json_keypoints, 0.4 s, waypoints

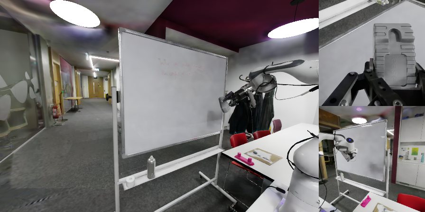R 476 -98 540, 52 59 -62, 2 71 70, 56. Camera -43 806 639, 86 -49 -14, -49 -87 4
{"arm": {"points": [414.0, -169.0, 614.3, 475.0, -124.8, 513.5, 476.8, -70.9, 566.6]}}

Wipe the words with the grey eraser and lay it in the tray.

{"arm": {"points": [475.6, -110.8, 665.6, 559.8, -49.8, 603.0, 564.1, -33.8, 634.9]}}
